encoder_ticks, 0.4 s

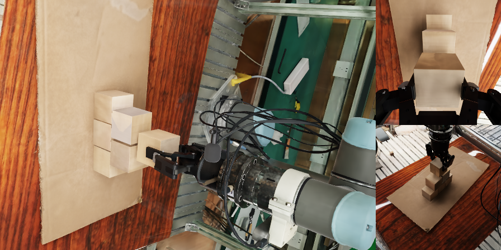R joints -6 -85 88 -92 -90 -105, 530 53 183, 0 0 -100, 98 19 0, 59. Camera 1077 -87 622, -81 11 -57, -58 -20 79
1974,1086,3053,1006,1024,848,59

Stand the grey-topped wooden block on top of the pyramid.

1977,1088,3076,980,1024,839,19
